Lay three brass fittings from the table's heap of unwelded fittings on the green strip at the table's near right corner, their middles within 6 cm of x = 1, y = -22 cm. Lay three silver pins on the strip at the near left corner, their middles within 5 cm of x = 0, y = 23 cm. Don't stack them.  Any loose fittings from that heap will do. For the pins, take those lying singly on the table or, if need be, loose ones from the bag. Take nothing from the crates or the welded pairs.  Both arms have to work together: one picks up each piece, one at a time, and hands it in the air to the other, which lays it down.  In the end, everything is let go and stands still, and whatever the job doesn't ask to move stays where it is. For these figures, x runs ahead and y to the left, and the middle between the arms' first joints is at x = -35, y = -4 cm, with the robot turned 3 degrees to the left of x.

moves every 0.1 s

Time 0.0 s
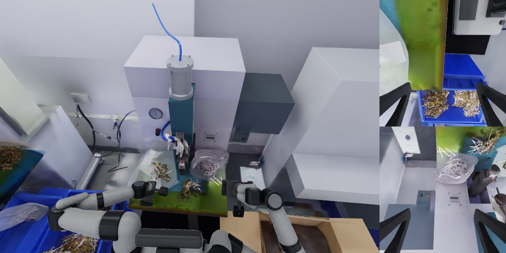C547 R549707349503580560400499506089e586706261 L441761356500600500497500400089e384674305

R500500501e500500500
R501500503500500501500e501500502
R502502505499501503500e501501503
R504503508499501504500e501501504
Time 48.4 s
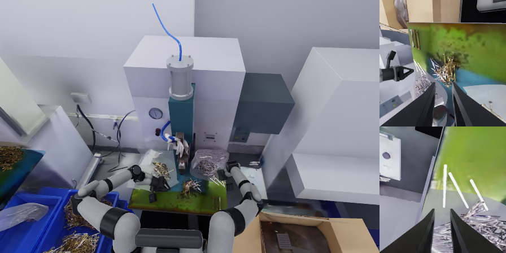C547 R555795406495597525402500479021e565704326 L466765371567574494426567506022e393683321

R497498502
R498499501
hold
hold
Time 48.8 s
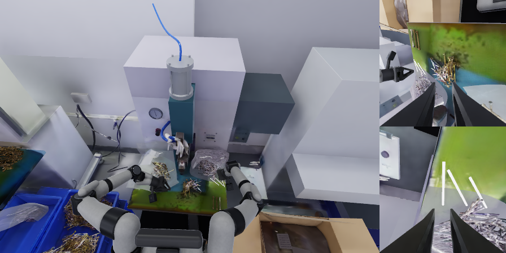C547 R554794406494597526402500479021e565704326 L466765371567574494426567506022e393683321

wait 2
R499506500500500500496
R499510500
R500510499
R501510499e492497506
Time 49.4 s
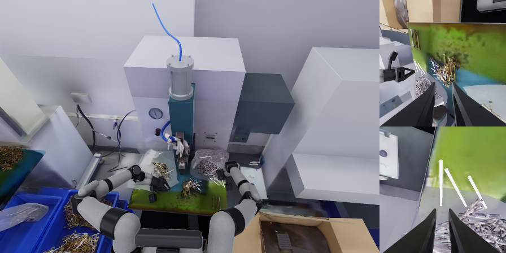C547 R553797407494596526402499479017e563705327 L466765371567574494426567506022e393683321

R502512499e490496507
R501508500
R498499505
R499501503
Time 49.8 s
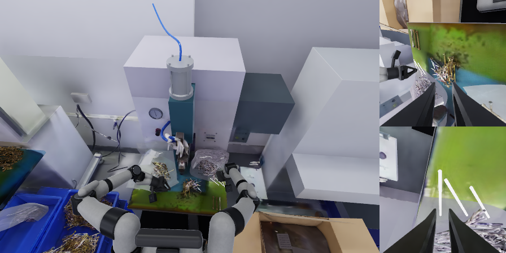C547 R553800406493597525402499479017e561704329 L466765371567574494426567506022e393683321

R502504502e491496506
R502505502e490495507
R499501502
R498502501
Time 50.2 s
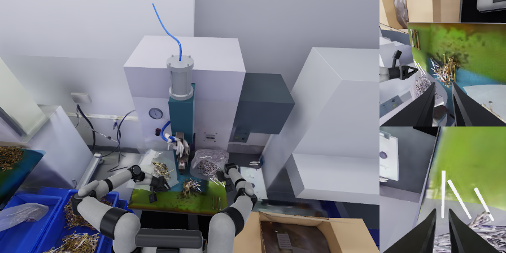C547 R554801407494596526402500479017e558703330 L466765371567574494426567506022e393683321

R499503500
R501503500
R501503500e492497505
R501503500e492497504
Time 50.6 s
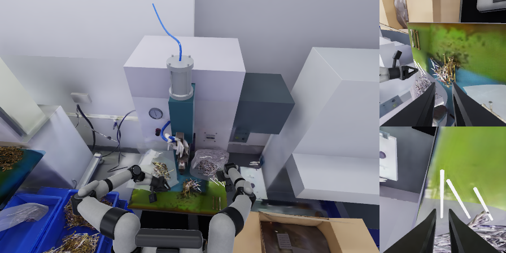C547 R553801407493596526402499479017e557702331 L466765371567574494426567506022e393683321

R501502501
R501502500
R501503499
R501503498
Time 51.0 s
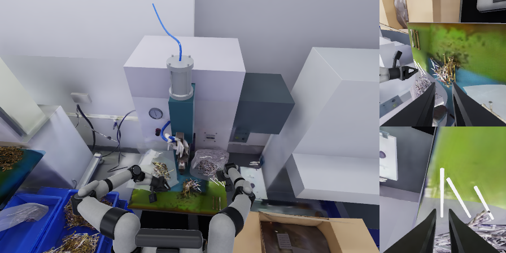C547 R553801408493596526402499479017e556702332 L466765371567574494426567506022e393683321

R500502499
R500502499
R501502499
R501502499
R500502499
R500502499
R501502499
R501502499
R501501499
R500500499
R501500499499500499489
R501500499499500499489
hold
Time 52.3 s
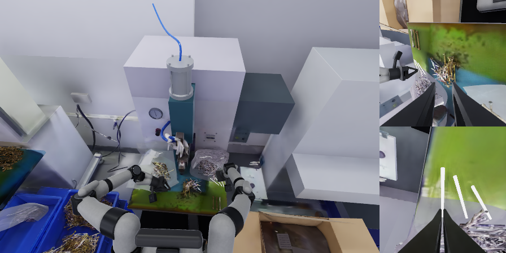C547 R552801408493596526402499479002e556702332 L466765371567574494426567506022e393683321

R503500499
R503500500
R504500499
R503490497
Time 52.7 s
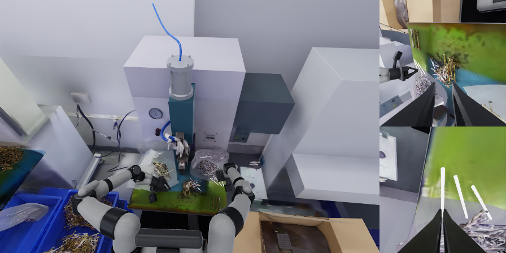C547 R553801408493596525402499479002e556702332 L466765371567574494426567506022e393683321

R502480496
R497469496500501502500
R492461498501501504500
R492470498501501503500
